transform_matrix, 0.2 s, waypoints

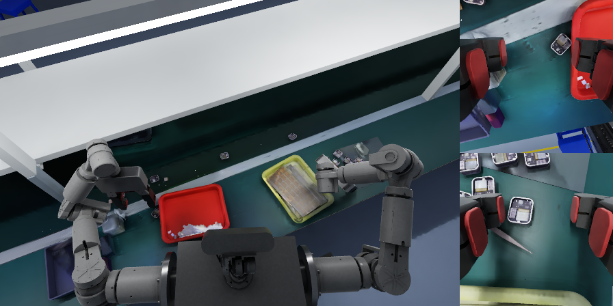R 502 -566 25, 28 -50 -82, -87 -49 0, 106. L 377 426 122, -3 0 -100, -2 -100 0, 106. Camera -115 13 1293, 53 -1 -85, -5 -100 -2
right matrix: 0.408 -0.869 0.280 0.502 -0.713 -0.495 -0.497 -0.566 0.571 0.003 -0.821 0.025; gripper: 0.106
left matrix: 0.999 -0.025 -0.025 0.377 -0.025 -1.000 -0.002 0.426 -0.025 0.003 -1.000 0.122; gripper: 0.106

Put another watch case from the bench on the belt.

right matrix: 0.407 -0.869 0.281 0.502 -0.714 -0.495 -0.496 -0.566 0.570 0.001 -0.822 0.023
left matrix: 0.999 -0.025 -0.025 0.379 -0.025 -1.000 -0.002 0.425 -0.025 0.002 -1.000 0.123
